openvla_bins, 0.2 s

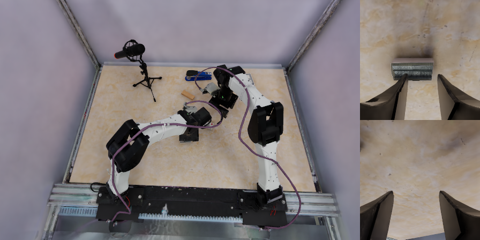R 236 -46 974, 1 46 89, 59 -72 37, 61. L 40 89 944, 1 13 99, 100 1 -1, 38. Camera 913, -1 -46 -89

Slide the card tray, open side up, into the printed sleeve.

128 128 128 128 128 128 176 127 125 121 130 131 133 111
